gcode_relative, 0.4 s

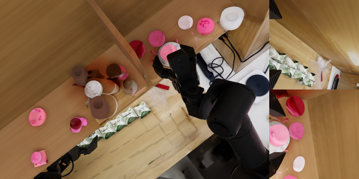R 651 -54 501, 71 45 -54, 52 -85 -2, 82. L 375 333 129, 78 -24 -57, -29 -96 0, 108. Camera 319 -164 1309, 22 24 -94, 16 -96 -21

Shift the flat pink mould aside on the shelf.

T1 G91 G1 X7.3 Y3.8 Z-10.2 A-0.2 B0.1 C-1.5 S81.8
